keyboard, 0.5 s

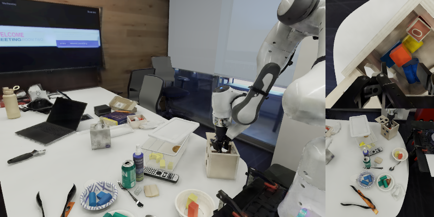R 324 530 880, 19 97 13, -78 23 -58, 49. Camera 649, 1 33 94, 100 -2 0

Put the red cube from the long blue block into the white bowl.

> d1 f12
